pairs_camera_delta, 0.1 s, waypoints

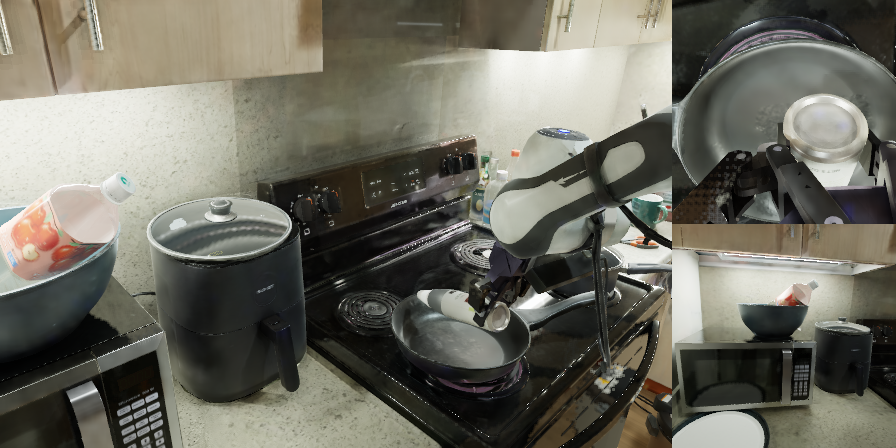R 271 159 857, -12 83 55, -86 19 -47, 49. Camera 619, 0 -92 -39

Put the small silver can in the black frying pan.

position x=+6 y=+57 z=+34 rotation rx=+0.1 ry=-0.3 rz=+0.1 grip=-40
